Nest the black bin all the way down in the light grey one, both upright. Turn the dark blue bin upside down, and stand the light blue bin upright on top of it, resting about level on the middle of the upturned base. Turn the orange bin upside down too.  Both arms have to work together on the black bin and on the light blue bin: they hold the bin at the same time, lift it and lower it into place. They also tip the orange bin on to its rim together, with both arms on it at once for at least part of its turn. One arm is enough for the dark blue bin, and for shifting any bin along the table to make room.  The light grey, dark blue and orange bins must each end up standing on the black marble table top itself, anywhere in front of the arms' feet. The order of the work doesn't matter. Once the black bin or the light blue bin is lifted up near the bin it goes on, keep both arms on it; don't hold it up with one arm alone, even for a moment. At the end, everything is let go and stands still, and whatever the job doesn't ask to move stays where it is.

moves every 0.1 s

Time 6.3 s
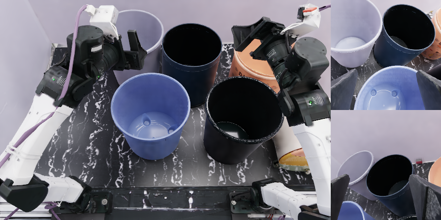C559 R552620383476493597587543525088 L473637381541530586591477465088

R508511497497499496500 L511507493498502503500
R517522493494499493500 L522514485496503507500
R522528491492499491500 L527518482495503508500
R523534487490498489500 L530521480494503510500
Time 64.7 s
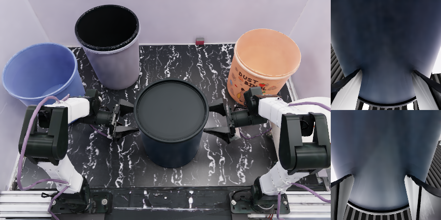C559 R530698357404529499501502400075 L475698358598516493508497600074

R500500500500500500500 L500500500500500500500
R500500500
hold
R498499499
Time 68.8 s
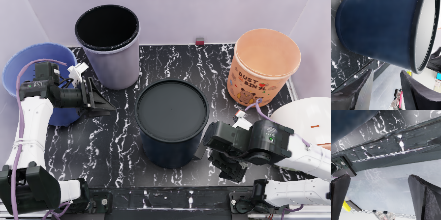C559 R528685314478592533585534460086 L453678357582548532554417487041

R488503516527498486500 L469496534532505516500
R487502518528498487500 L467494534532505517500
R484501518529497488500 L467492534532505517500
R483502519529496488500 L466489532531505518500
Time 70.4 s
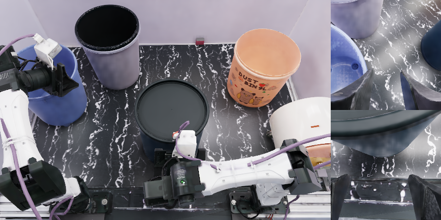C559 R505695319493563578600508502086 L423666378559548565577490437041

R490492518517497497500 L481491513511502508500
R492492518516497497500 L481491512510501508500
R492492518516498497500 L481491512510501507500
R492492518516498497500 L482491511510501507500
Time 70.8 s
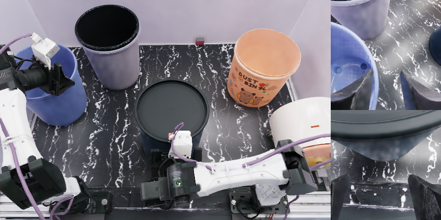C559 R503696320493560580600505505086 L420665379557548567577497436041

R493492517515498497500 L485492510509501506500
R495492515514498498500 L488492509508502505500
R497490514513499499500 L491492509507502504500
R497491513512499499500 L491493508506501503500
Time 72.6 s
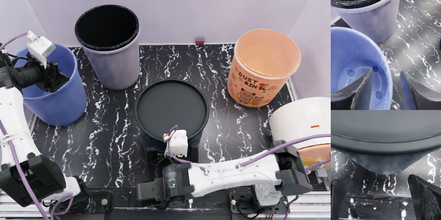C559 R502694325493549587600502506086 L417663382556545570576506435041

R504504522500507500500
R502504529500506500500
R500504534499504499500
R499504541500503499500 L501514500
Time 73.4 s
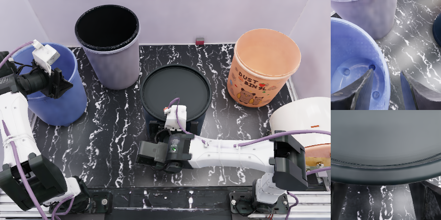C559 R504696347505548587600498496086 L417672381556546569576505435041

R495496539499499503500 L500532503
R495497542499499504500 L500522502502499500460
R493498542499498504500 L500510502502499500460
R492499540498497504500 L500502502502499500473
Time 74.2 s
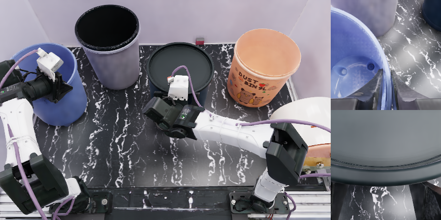C559 R508696373509549587600496492086 L417678382556545570576505436011

R485499547499495506500
R483494546500495507500 L500502502
R483492548501495508500 L509501497500502500490
R483492549501494508500 L518499491499504500490
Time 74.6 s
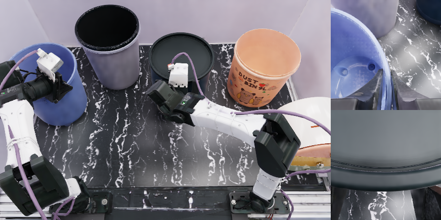C559 R509698386510551586600494492086 L417678382555544571577506436011

R483492543501494508500 L521499489499504500490
R483492541502494508500 L530499483499506500490
R483492538502494508500 L538499478498507500490
R482491532502494508500 L536499479498506500490
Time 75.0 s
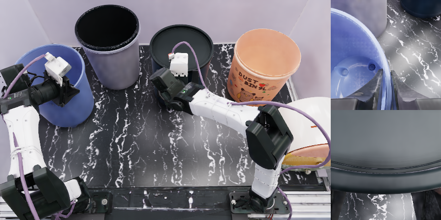C559 R509698396510551585600494492086 L425678377560544567572507431011

R482490511502492509500 L537499477498506500490
R482489489502489509500 L535499477498506500490
R483489472502488509500 L536500476498506501490
R492483470503484510500 L538499475498507500490
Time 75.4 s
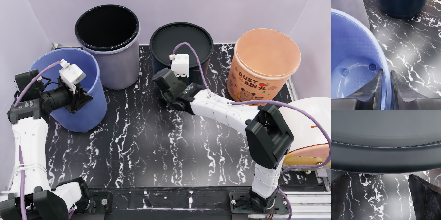C559 R511701394507553585600492496086 L437678370566543561566507425012

R496474474504480513500 L539499474498507500490
R502471481505478515500 L537500474498506501490
R505471485506478515500 L537500475498506501490
R506474487506477514500 L536500476498506501490
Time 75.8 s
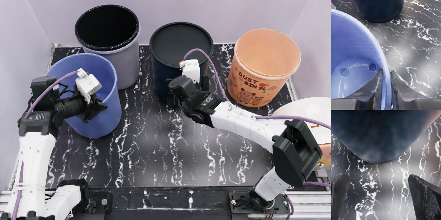C559 R517697386492552585599498510086 L450678361573544553557506418012

R504478486506476513500 L535499478499506501490
R502479485506475513500 L534499479499506501490
R502478483507474513500 L535499479499506501490
R501478483508474513500 L535498480500505500490
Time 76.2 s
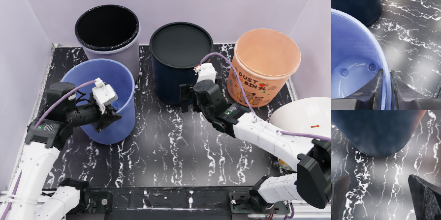C559 R525695381477550584597503525086 L463678352578545543546506411012

R501478481509473512500 L535498480500505500490
R500479480510473512500 L535497481500505500490
R500480479510473512500 L535496482500505500490
R500480477511472512500 L536496484500505500490
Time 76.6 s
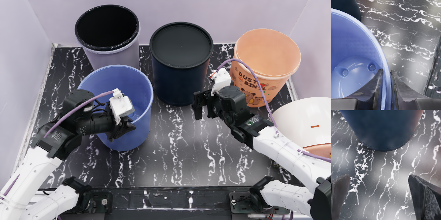C559 R533694375461544581591507540086 L475678343583545532534505406012

R500480476511472511500 L536496485501504500490
R499481475512472511500 L536496486501504500490
R498482472512471511500 L538495487502503499490
R498483470513471510500 L539495488502503499490
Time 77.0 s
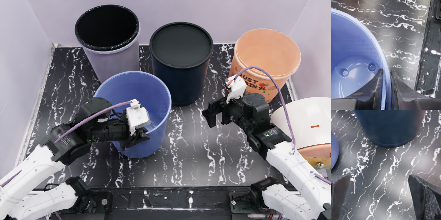C559 R540693369447537577584510553086 L486678334586546522522505403012

R498483469513471510500 L539494488502503499490
R497483466514470510500 L540493486502503498490
R497485462515469509500 L540493485502503498490
R496487462514469508500 L538492485501503499490
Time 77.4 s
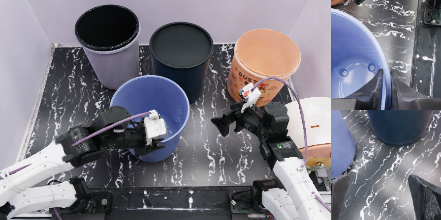C559 R546692362435527571575511565086 L498679328588545515513508401012

R497487456516467508500 L539492484499503498490
R499489450516466509500 L540493482499503498490
R495492455513469507500 L530493486
R488493464510473505500 L519495492
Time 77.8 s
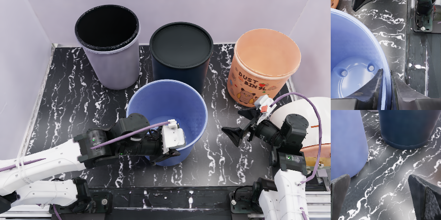C559 R552691355425515564565505576086 L508679322589545510506509401012

R480491473507477504500 L509493499497497499490
R482495479503482503500 L506493502497497499526
R486497484502486503500 L506493501497497499526
R489496487502488502500 L506494501498498499523
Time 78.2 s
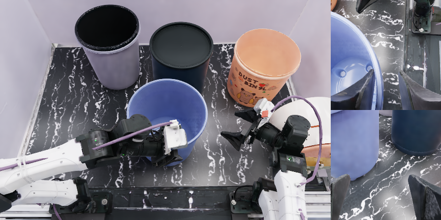C559 R549689351418512556557503582086 L509680322589545509507507400036

R490497488502490502500 L504493502
R492497491501492502500 L504492502
R494498493501494502500 L502492502
R497498496501496501500 L501494501
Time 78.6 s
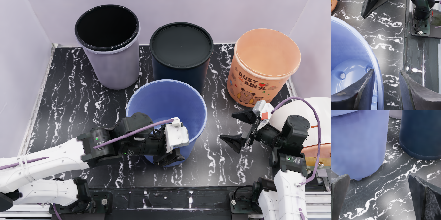C559 R547689349414510550551503586086 L510678322589544509508506400037

R499499499 L499483501
R500499501 L499470501
R501499502 L499457500
R501499502 L497469500
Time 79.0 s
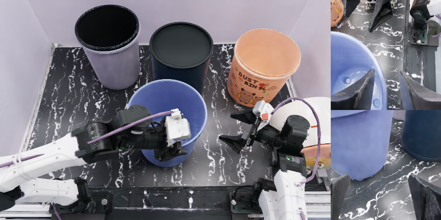C559 R547689349413510549549503587086 L512665322591540510508507401037

R497499501500500499500 L482487504498499505500
R492498501500498499500 L468501510497499507500
R491498502 L466504511497500507500
R493499503500498499500 L458500513499500504500
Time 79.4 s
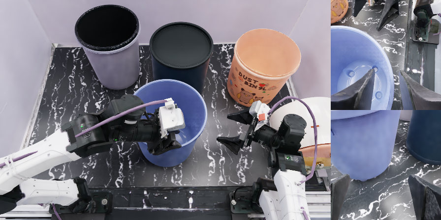C559 R544689348411510544545503589086 L506662326589543512511505401037

R496500505500498499500 L455499510
R496501505500497499500 L451504510500503501500
R496500504 L462508506500503502500
R495499502502496499500 L464515503499504503500
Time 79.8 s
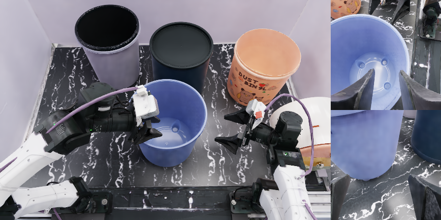C559 R542691348409511541542506591086 L493657331591539516515506401037

R495499501504496499500 L463522501497505504500
R494502501503494499500 L456525506497504504500
R495501500503495499500 L464524503497503504500
R494503498503494499500 L466525497497505503529
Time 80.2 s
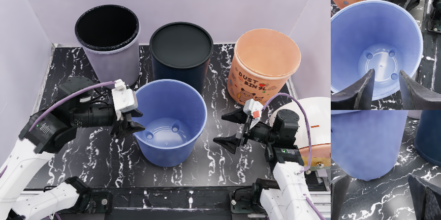C559 R541693348408512537538506592086 L481658336590538520518507402040

R492504497503493499500 L466527496496506501529
R490505496503491499500 L458530501495503500521
R492506497502493500500 L468526498495504500500
R492506496502493499500 L477533494496507497523
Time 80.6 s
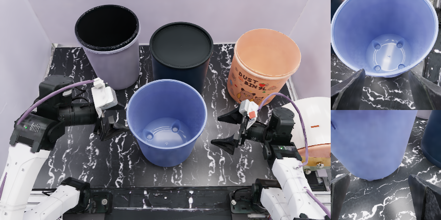C559 R538695348405512530531506595086 L469661340589538524523508403068

R492506494503492499500 L482540494496508493523
R490509491502490499500 L479548500496505491517
R493506493502492499500 L485537499497504492500
R495505492501493500500 L496535496498507491500
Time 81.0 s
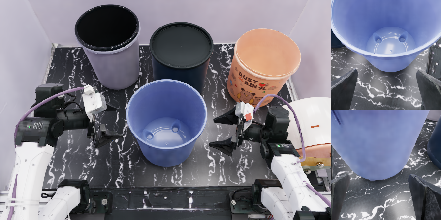C559 R536697347404513523524504597086 L462671343591534525524505403088

R496506492500494500500 L503538496499509490500
R496507490500493500500 L503549500498507488500
R496506491499494500500 L502539502499505490500
R495507492499494500500 L504535504501505490500
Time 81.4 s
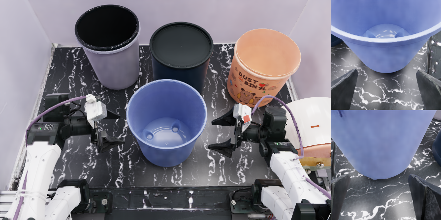C559 R535699346403513519520504598086 L463684344594528520520501402088

R494508493499494500500 L507533506503506489500
R493508494499494500500 L507541506501506488500
R495507495500495500500 L506537504498505490500
R496506500501496501500 L506528505499505491500
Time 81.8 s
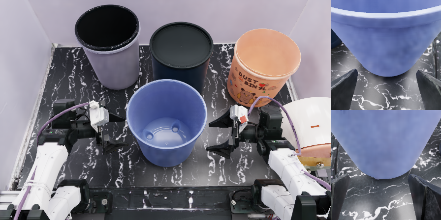C559 R534702345402514514515506599086 L465695347596521517517501401088

R496506505502496501500 L507521505500505492500
R496507507502496501500 L508522502499505492500
R496505507502497501500 L508521499498505493500
R497501506504497502500 L507518497498505494500
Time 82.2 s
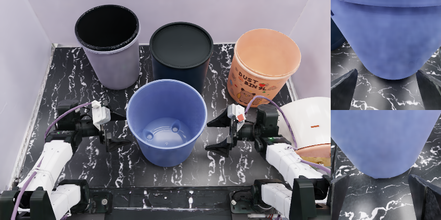C559 R533705347402514512514507599086 L466700351597516516516501401088

R497498505505498502500 L506515495499505495500
R497499504503498502500 L505515493498505496500
R497500502502498502500 L505517491497504496500
R497500502 L505518491496504496500
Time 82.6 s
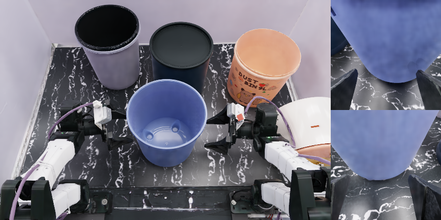C559 R532705350402512512513503599086 L467702353598514515514503401088

R497501502 L504519490495504496500
R498500500 L503515490495504497500
R498499499 L502512489496504498500
R499499497 L502510487496504498500
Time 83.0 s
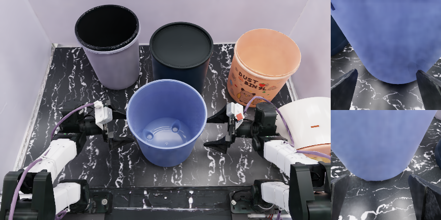C559 R532706351401512512512502599086 L468703354598512514514503401088

R499499497 L501511486495503498500
R499500496 L501511486495503498500
R499500496498498501500 L501512486494503499500
R499500496 L501511487494503499500
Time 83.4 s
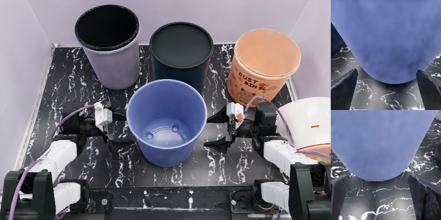C559 R532706351401511511512502599086 L468704352599511512512501401088

R499500497 L500507492496502499500
L500505494
L500504497
hold
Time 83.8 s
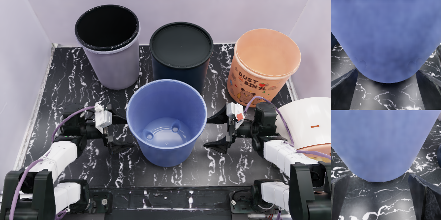C559 R532705350401511510511503599086 L469706350599511510510498401088

hold
hold
R498501504 L496501507
R495500508499501499500 L493502514501501501500
R487500508500497499500 L501501513501505501500
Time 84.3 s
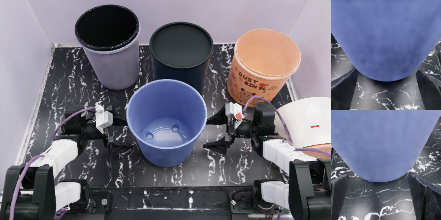C559 R531707349401511508509506599086 L468708351599512508509495401088

R481497508502494499500 L511494513504509501500
R480494510504494499500 L516490507506510500500
R482491513506495499500 L519490503506511500500
R489490513507498499500 L513489503505507499500
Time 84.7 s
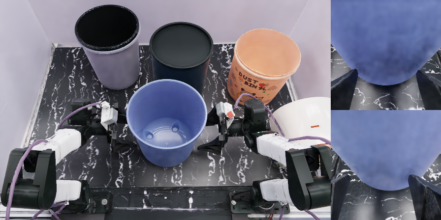C559 R525708348401511498499509600086 L472709352599513500500495400088

R494490513507500500500 L508487504505505499500
R497491511507501500500 L505486504505503498500
R496491508506500500500 L506486503505504497500
R495491507507499500500 L507485502505505497496
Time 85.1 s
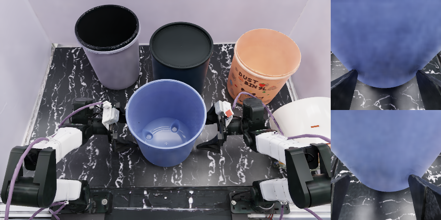C559 R524707349401511498499509600086 L473709352599513499499495400088

R494490507507499501500 L508484500505506496500
R495481508507499501500 L508476501505506496495
R495472509508498502500 L508467503505506496500
R495459511509498502500 L509453504506506496500
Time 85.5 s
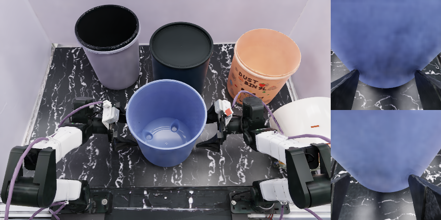C559 R524706351401512499500509600086 L473708352599513499499495400083

R496446511509497503500 L509441505507506495500
R497432508508497504495 L509427504507505495500
R497425505506496504495 L510419503505505496500
R498420502503497504495 L510412501503504497500
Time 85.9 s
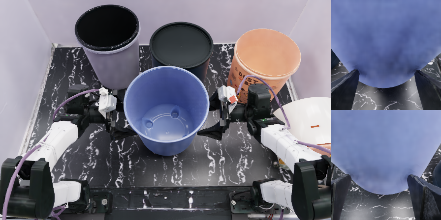C559 R524689356401511502502502600083 L473692356599512500500500400083

R498417500501497503500 L510409498502504497500
R499416496500497503500 L511409494500503497500
R499416494499497502500 L511411492499503497500
R500417494498497502500 L512411492499503498495
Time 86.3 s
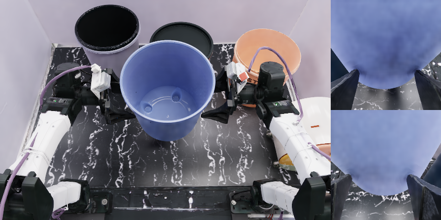C559 R525665358400508502502500600082 L474668359600509502501502400083

R500418495498498502500 L512412493499502498495
R500422500498498503500 L513414499499502497495
R500426505496497503500 L514420504497503497500
R500435519496497502495 L516429519496503497500
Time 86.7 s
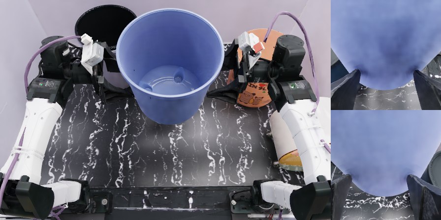C559 R526641361400505503503499600081 L475643362600507503502504400079

R500439530497497502495 L517435529497504497500
R499456534498497501495 L518452534498504497500
R499471533497496501500 L519465533498505497500
R498480527498496501500 L519473528500505497500
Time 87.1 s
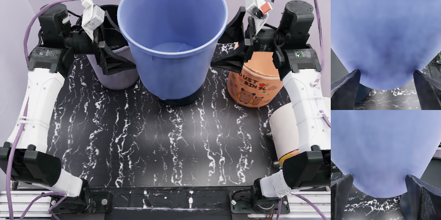C559 R528629376400504504504503600078 L477633377600505503503498400079

R497483527500496501500 L521474528502505496500
R497482527503496501500 L522474528505505495500
R496481527505496501500 L523473528507505495500
R495483528506496501500 L525474530508505495495
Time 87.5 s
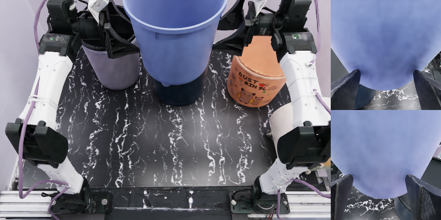C559 R530628389400503505505507600077 L479632390600503502502493400079

R495485529506496501500 L527474531509506495495
R494486528506495501500 L527475529509505495500
R492489528506495501500 L529478528509505495500
R491491526506494501500 L531480526508505495500
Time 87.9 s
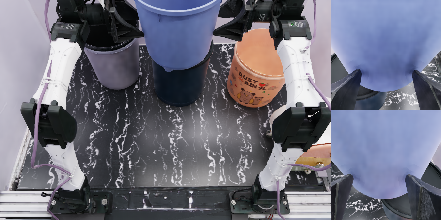C559 R533629403400503507507507599077 L482633405600500501501493400076

R490491522506494501500 L532480522508505495500
R489489511506494500500 L530479511508505495500
R487491505506494500500 L530481505508505495500
R486490501506494500500 L530480500508505496500
